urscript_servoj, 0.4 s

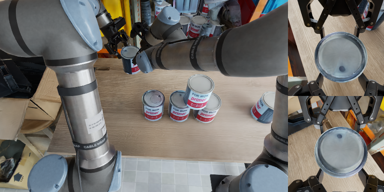R joints -49 -115 -101 -26 101 -21, 590 97 134, 22 45 -87, 90 -44 0, 76. L joints -79 -120 -81 -88 66 130, 625 171 133, -22 -45 -86, -90 44 0, 76. Camera -109 4 754, 60 6 -80, 6 -100 -3
servoj([-0.8628, -2.0093, -1.7711, -0.4495, 1.7712, -0.3643]) # right
rq_move(33) # right
servoj([-1.3849, -2.0942, -1.4140, -1.5388, 1.1560, 2.2763]) # left
rq_move(33) # left

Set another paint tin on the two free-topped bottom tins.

servoj([-0.8271, -1.9052, -1.8709, -0.4149, 1.7146, -0.2483]) # right
rq_move(34) # right
servoj([-1.4290, -2.0539, -1.4211, -1.6032, 1.1676, 2.3353]) # left
